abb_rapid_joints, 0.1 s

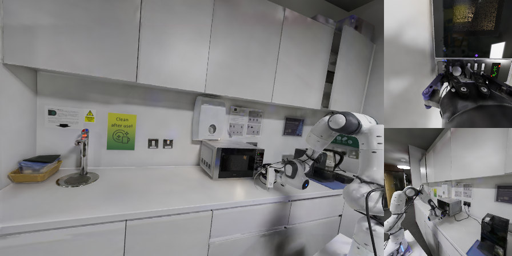R joints -34 14 17 -139 165 122 -87, 641 -143 93, 99 -7 -9, 9 -1 100, 45. Camera -119 958 480, 86 -50 -9, -49 -87 10
MoveAbsJ [-33.9,13.8,17.0,-139.3,165.1,122.5,-86.6], vmax, fine, tool0;
g_MoveTo 45.1;

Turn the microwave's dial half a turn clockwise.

MoveAbsJ [-36.2,14.9,18.9,-137.7,165.4,124.6,-87.3], vmax, fine, tool0;
g_MoveTo 44.4;
